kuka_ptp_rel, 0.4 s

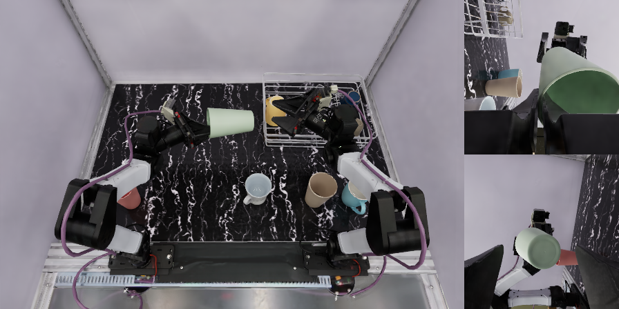R joints 7 80 45 35 -42 81, 363 -115 288, 65 76 1, 14 -10 -99, 87. L joints -14 83 38 41 45 -84, 327 79 244, 52 -85 -3, -4 -7 100, 5. Camera -174 12 952, 50 1 -86, 0 -100 -1

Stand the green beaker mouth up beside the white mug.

R: PTP_REL {A1 -2.00, A2 9.27, A3 12.24, A4 -8.92, A5 -5.22, A6 -17.09}
R: GRIP(87.6)
L: PTP_REL {A1 -3.10, A2 -7.56, A3 9.60, A4 -33.67, A5 -8.65, A6 16.43}
L: GRIP(0.0)
